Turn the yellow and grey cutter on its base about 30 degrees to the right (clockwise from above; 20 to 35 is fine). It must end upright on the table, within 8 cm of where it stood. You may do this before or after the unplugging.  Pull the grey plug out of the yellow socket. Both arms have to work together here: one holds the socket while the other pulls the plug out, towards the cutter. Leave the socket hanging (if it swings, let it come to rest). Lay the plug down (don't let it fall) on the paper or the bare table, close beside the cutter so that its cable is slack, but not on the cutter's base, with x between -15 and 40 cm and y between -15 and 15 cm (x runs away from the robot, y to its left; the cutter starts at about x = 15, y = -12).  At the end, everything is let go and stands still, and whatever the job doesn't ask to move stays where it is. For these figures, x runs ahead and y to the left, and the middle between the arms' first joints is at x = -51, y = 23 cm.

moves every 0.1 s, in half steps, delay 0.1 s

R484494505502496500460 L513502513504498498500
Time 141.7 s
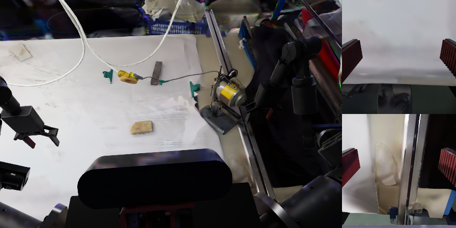C550 R592698400499600500599501510086e622665356 L371694367502600501600498509087e347667327

R467486512506490500460 L528502530508496495500
R426474521512482503462 L556508556515492489500e490494497
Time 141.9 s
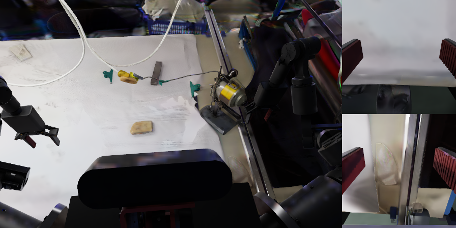C550 R592698400499600499599502510077e622665356 L371694368502600502600498510086e347667327

R396464529518474505482e471472534 L579512578521488485500e498500496
R377456533520468507500e469464540 L588514591525486484500
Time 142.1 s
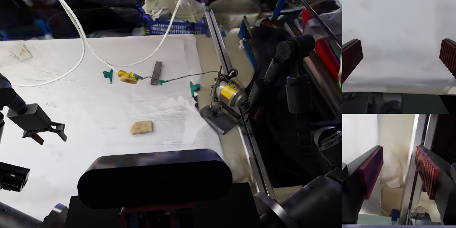C550 R582695402497600504598503518036e618664359 L378695375507599509599492515086e347668327

R375454533520466505500 L595514595527486482500
R371454537520468507500 L601510596528486480500
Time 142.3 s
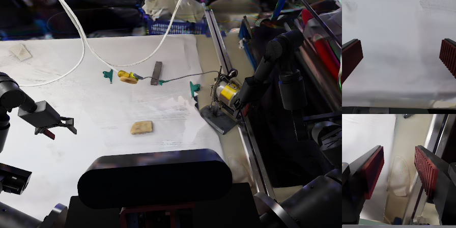C550 R570691406493599510596504528037e614660363 L387697384512598518597484519086e349669326

R371454539520468507500 L601506596528484480500
R373456541521468510500e456466529 L601500596530482480500
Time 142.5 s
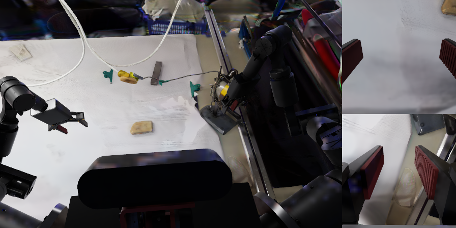C550 R557686410489598515592504540037e608657367 L397699394517594528594475524086e353672325

R371458543521468512500e460468525 L601494598532482478500
R374462547519468513500 L601484596534482476500
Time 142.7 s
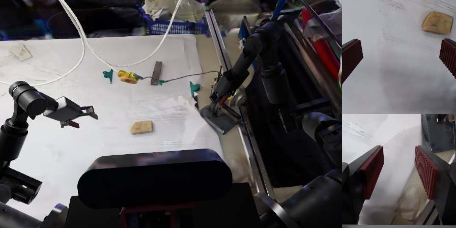C550 R544682414483596521587504550037e603654369 L406699404522589540590466528086e358675323

R374462551519468513500 L600480593534480476500
R376464553519468515500 L594470585536478477500
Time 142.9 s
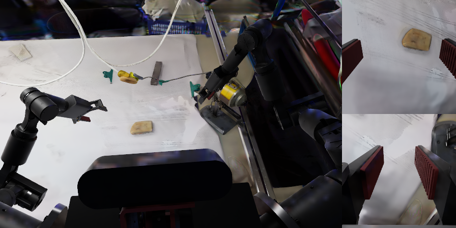C550 R531679419476594525580505560037e599652371 L416698414525582552584455530086e363679320

R376464555517468517500 L587460578536480475500
R378468557517470517500 L577452568536480475500
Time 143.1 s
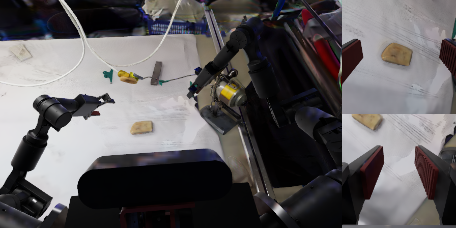C550 R518675425467590527572505570037e595650372 L424695423527572564577444531086e368682316

R377468559517470519500 L568446559536478475500
R379470563517468519500 L557438544536480477500
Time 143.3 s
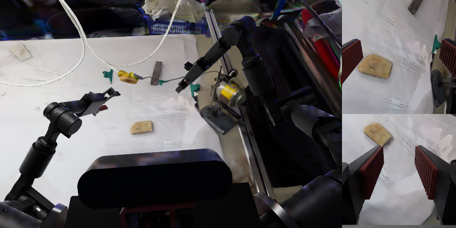C550 R505672431458586529563505578037e591648373 L431690430527561575568433530086e374686310

R379470565517468521500 L546430535536480477500
R385472562515470521500 L534426525536480477500e517510457
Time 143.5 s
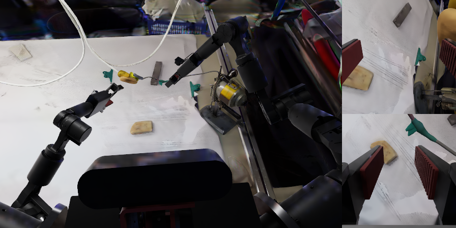C550 R493670438449581528552504585037e586647373 L435684435525548584559424526086e379688304

R390474558513472519500 L529428516534480478500e506506466
R419478542509480515500 L519448511525488490500
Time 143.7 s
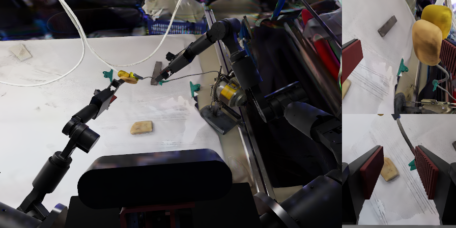C550 R481668445440576526542502591037e581644374 L438677437521536591548415522086e381689300

R448484526505490510500 L518462507516494495500
R475490512504494504500 L512476505508496497500e494498506
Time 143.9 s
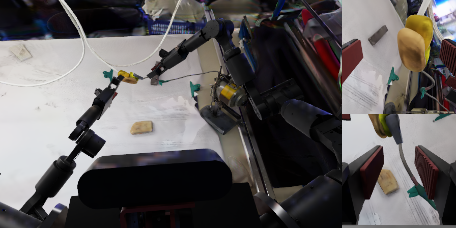C550 R474666448435572524536502593037e577641374 L439673438518528594545412518086e382690297

R492494503 L510486501e485496513
R500496502 L506488502
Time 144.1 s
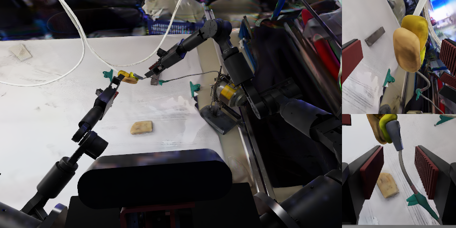C550 R472666449434571523535502594037e576641374 L439673438517527595543411517086e382690297

R500496502 L508488503
R500496502 L508488503
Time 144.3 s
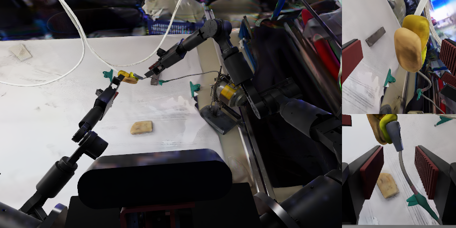C550 R472666449434571523534501594037e576640374 L439673438517527595543412517086e381689298

R502496502 L508486501
R502496502 L506492500
L502496500
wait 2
R494508504500496502500 L509492515
R485514507500490502500 L518486529
R481522509500484504500 L521486546502500500487e481482567
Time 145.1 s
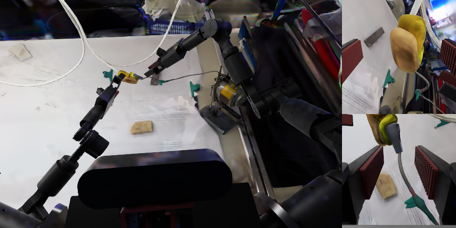C550 R471667450433571522532500595037e576640374 L441671440517526595544412517086e382689300

R475522510500480504500 L520494554502500500487e473476574
R477522508498486504500 L509500549502502504489
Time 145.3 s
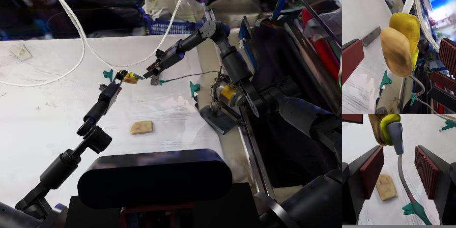C550 R469668450431570519526500596037e575639375 L443671444518526595542411517084e381688305

R479516507498488504500 L507504539
R490508503498494502500 L502504522500500500460
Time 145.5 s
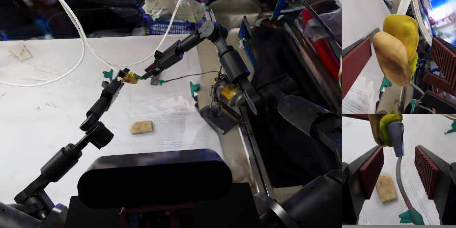C550 R467671452429569513519500598037e572635375 L444671450518526595544412516070e379686311

L501500508500500500460e493494512
L500500500500500500460e491496507
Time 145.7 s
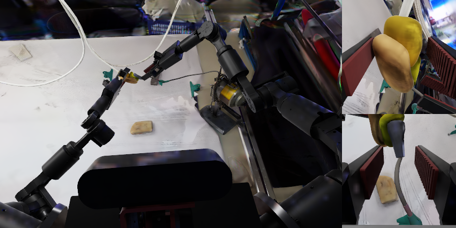C550 R466672452429569512518502598037e570633375 L444672451518526595544412516058e379685313

L500500500500500500460
L500498500500500500460
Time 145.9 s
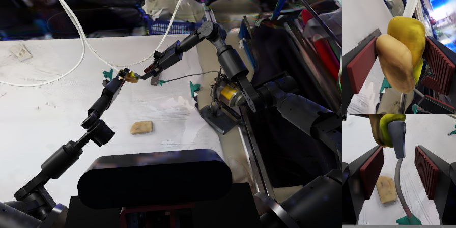C550 R466672452429569512518502598037e570633375 L444672452517526595544412516055e378685313

L500500500500500500460
hold
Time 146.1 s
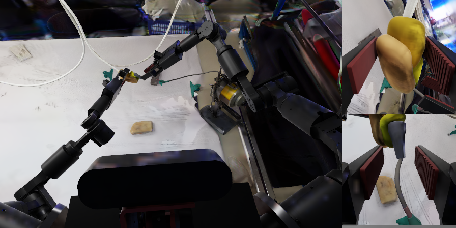C550 R466672452429569512518502598037e570633375 L444672452517526595544412516055e378685313

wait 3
R494512502
R488524503
R484530505
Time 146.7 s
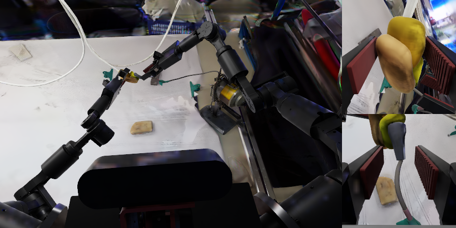C550 R465673452428569512518502598037e570633375 L444672452517526595544412516055e378685314

R484530505
R490518501500500500463
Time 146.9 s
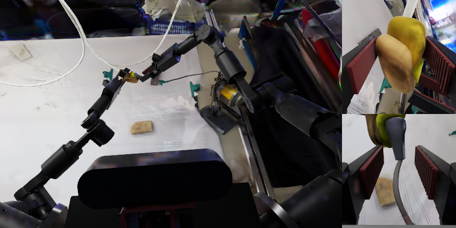C550 R463676453428569512518502598037e568633375 L444672452517526595544412516055e378685314

R498506500500500500463
R500502500500500500474
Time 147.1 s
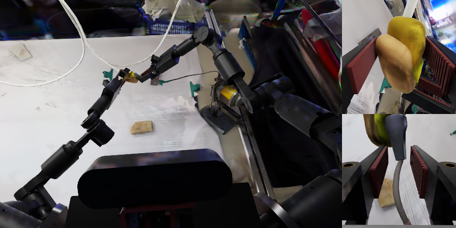C550 R462678452428569512517501599020e568633374 L444672452517526595544412516055e378685314

R500500500500500500487
R500500500500500500487
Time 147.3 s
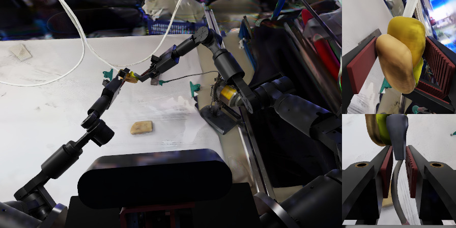C550 R462678452428569511517501599014e568633374 L444672452517526595544412516055e378685314

R500500502500500500487
hold
hold
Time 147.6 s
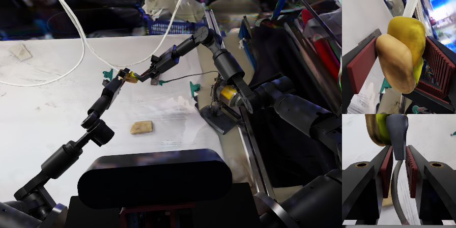C550 R462678452428569511517501599014e568633374 L444672452517526595544412516055e378685314

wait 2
R506502498
R512506499
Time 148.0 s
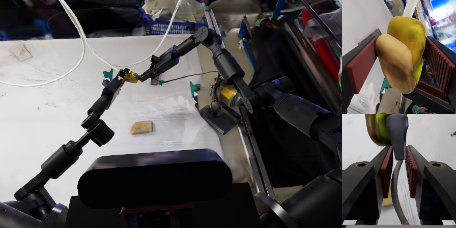C550 R462678452428569511517501599014e568633374 L444672452517526595544412516055e378685314

R514506499
R516508499
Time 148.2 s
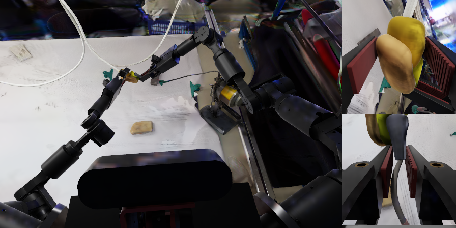C550 R463677452428569512516501599014e568634374 L444671452518526595544412516055e378685314

R518508499
R518510501
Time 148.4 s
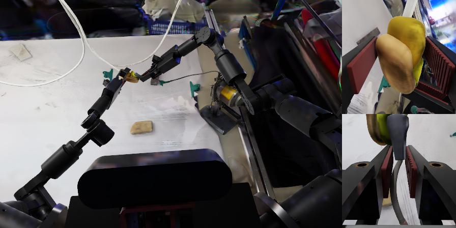C550 R463677452428568512516500599014e569635374 L445671451518526595544411516054e378685314

R528514502
R532514500
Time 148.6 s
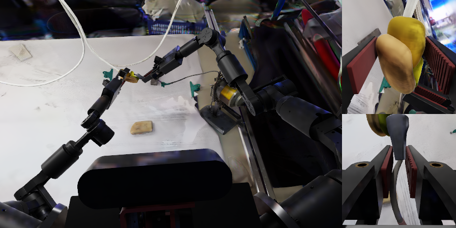C550 R466679452428568511517501599014e571637374 L444672452518526595544411516054e378685314

R536516499
R534516496
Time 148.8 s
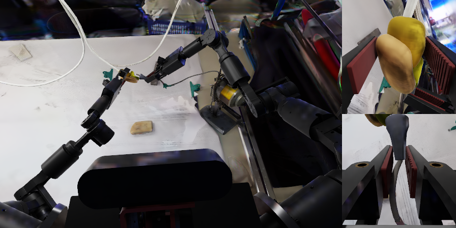C550 R470680453428569512517501598014e574639374 L444671452518526595544412516054e378685314

R522510498
R508504501
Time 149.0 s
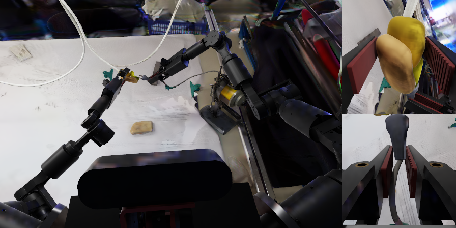C550 R473682452428569512518501598014e576641374 L444671452518526595544412516054e378685314

hold
hold
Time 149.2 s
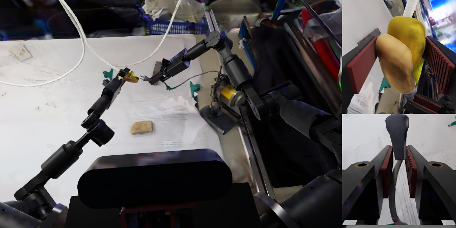C550 R474682452428569512518501598014e577642374 L444671452518526595544412516054e378685314

hold
R510508501498506498490 L500500500500500500531
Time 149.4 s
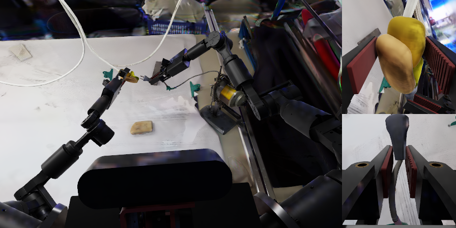C550 R474682452428569512518501598014e577642374 L444671452518526595544412516054e378685314

R520518503498514498490 L500498500500500500531
R541542511498526494490 L500498498500500500529
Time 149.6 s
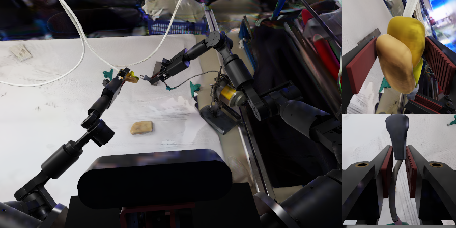C550 R474682453429569514521502598014e578643373 L444671452518526595544412516064e378685314

R561562514497538490490 L498500498500500500512e481492511
R571574517497544486490 Le479492513
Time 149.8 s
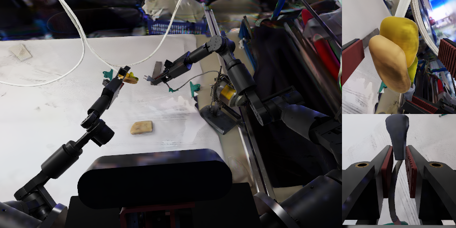C550 R479687454432571521533504594014e581649371 L444671451518526595544411516084e378685314

R575576517497546486490
R575582519495546486490 L499496486
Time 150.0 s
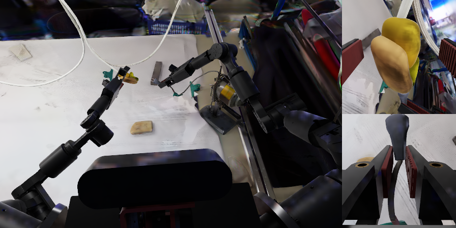C550 R487694456441574531550504587014e585655368 L444671451518526595544412516085e376684315

R575590519493544485490 L496492474
R573598521491544487490 L491488455
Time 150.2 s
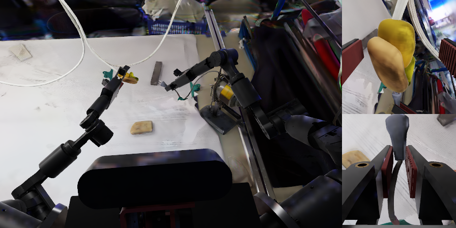C550 R495703459450578538565504576014e587659365 L444669450518525595544411515085e376684314

R575606523491546487490 L490488443e472502478
R571612523489544489490 L489486437e470502476
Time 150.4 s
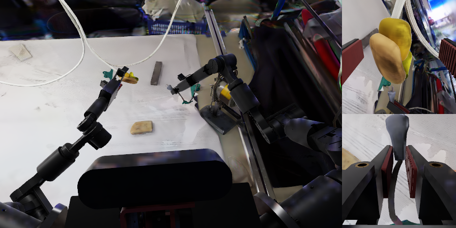C550 R503712461461581543577503564014e587662362 L443668445518525595544411515085e375685312

R571618523487544489490 L487486437
R568616525485544489490 L492490449
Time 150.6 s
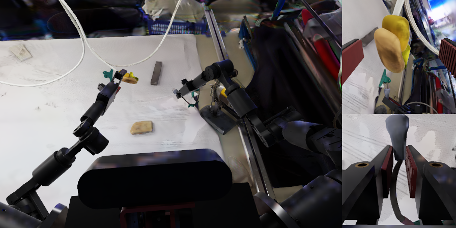C550 R510725463471584545587503549014e584664361 L442666439518525595544411515085e373685309

R567614523485542491490 L495496462
R545592517490530493490 L497500480
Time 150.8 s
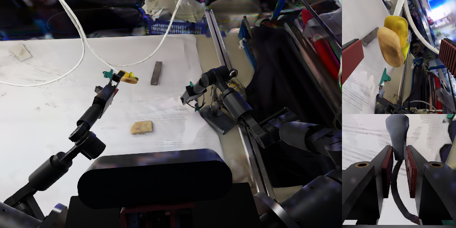C550 R518738465482588544594502534014e581663360 L441665434518525595544411515085e372686307

R531576510492518493490 L501502492
R514560505496508498490
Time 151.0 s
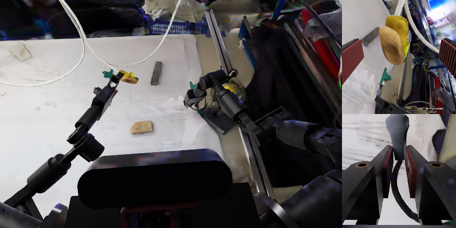C550 R522746466488590543597501526014e578662361 L441664433518525595544411515085e371686305

R504552500
R500536498
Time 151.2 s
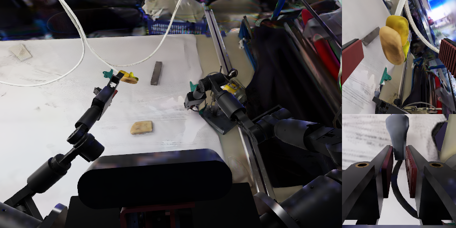C550 R524753467490590542597500522014e575660361 L441665433518525595544411515085e371686305

R500522498 Le487494511
R500508500 Le489494509
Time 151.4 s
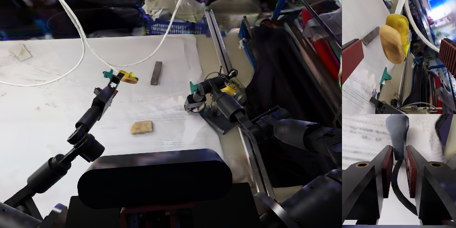C550 R524756467490590542597500522014e574660361 L441665433518525595544411515085e371686306

hold
hold
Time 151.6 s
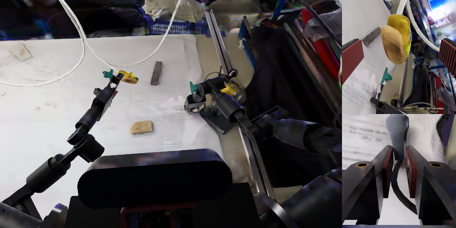C550 R524757467490590542597501522014e574660361 L441665433518526595544412516085e370686306

hold
R500500500500500500529
R500500500500500500529
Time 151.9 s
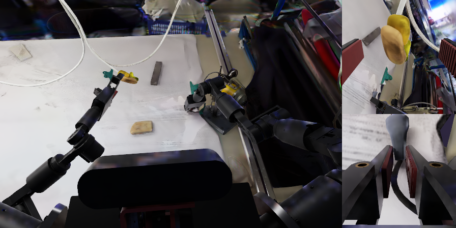C550 R524757467490590542597500522015e574660361 L441665432518526595544412515085e370686306

R500500500500500500526
R500500500500500500508
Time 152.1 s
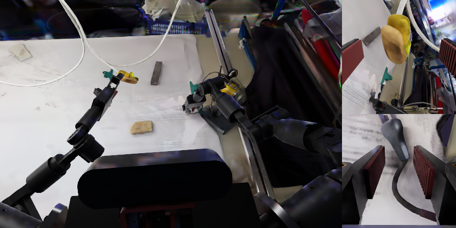C550 R524757467490590542597500522037e574660361 L441665432518526595544412515085e370685306

R501484492
R501468484
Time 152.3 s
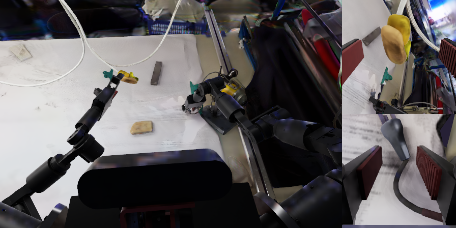C550 R524757467490590542597500522041e574660361 L441665432518526595544412516085e370685306

R502440474
R503424464
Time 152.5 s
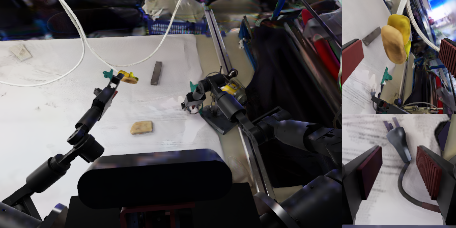C550 R523750466490590542597501522041e576662360 L441665432518526595544412516085e370685306

R505406460500498498524
R507400458498496498524
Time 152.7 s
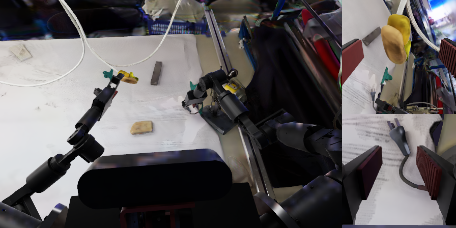C550 R524742462490590542598501522044e579664359 L441665432518526595544412516085e370685306

R509386461498492500517
R511376459498492500500
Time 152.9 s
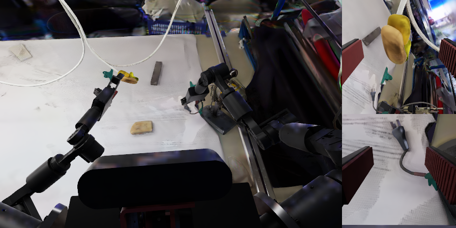C550 R524731457490591541597500524062e582665359 L441665432518526595544412516085e370685306

R513372459498492500500
R511372459498490500500
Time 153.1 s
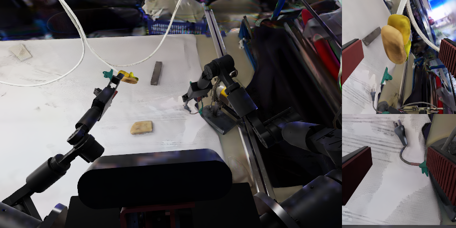C550 R525722453489591539596500526063e585664360 L441665432518526595544412516085e370685306

R511370461498490500500
R511370461498492500500
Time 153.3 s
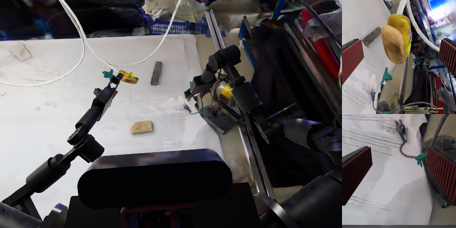C550 R527707447488592537595500530063e587661364 L441665432518526595544412516085e370685306

R517370461500490500500
R525372462500488500500
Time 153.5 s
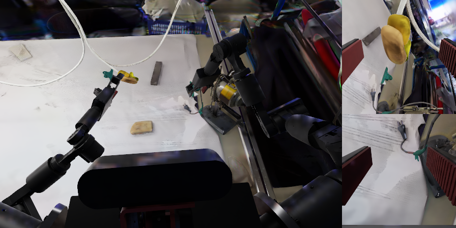C550 R529694443487592536594500533063e587656367 L441665432518526595544412516085e370685306

R546380467498488498500
R564386471496484498500e523446536
